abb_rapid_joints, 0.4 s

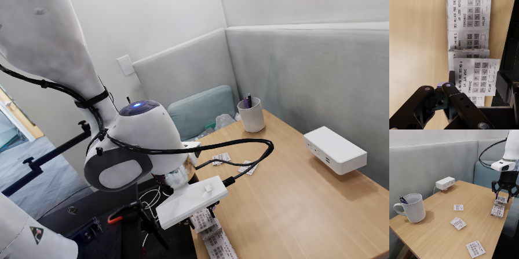R joints -4 26 0 -158 -4 186 -90, 342 -14 57, -2 1 -100, -100 3 2, 54. Camera 379 -370 503, 11 87 -49, 87 -32 -37
MoveAbsJ [-3.7,26.0,-0.4,-158.3,-3.8,185.6,-90.0], vmax, fine, tool0;
g_MoveTo 53.8;

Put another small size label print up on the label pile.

MoveAbsJ [-3.3,30.2,-1.4,-156.9,-4.5,189.8,-92.1], vmax, fine, tool0;
g_MoveTo 38.0;
